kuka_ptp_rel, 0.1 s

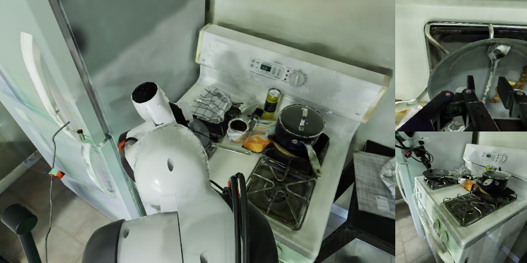R joints 24 0 13 -129 -23 141 57, 483 325 115, 34 -4 -94, 7 100 -2, 35. Camera 6 -5 853, 57 30 -76, 47 -88 0

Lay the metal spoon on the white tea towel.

PTP_REL {A1 0.11, A2 0.19, A3 0.00, A4 0.21, A5 -0.11, A6 -0.20, A7 0.28}
GRIP(35.5)
